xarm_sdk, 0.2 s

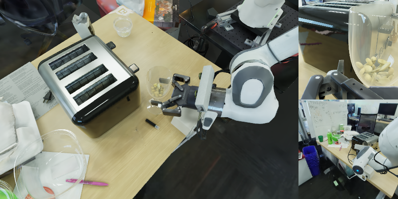R 620 -2 122, 50 -84 -21, -86 -51 0, 87. Camera 831 204 632, -30 -34 -89, -75 66 1
arm.set_servo_cartesian([619.6, -2.1, 121.9, -179.4, -78.1, -60.0])
arm.set_gripper_position(843)

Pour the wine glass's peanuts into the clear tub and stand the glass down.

arm.set_servo_cartesian([617.6, -1.5, 124.0, -179.3, -78.0, -60.4])
arm.set_gripper_position(850)
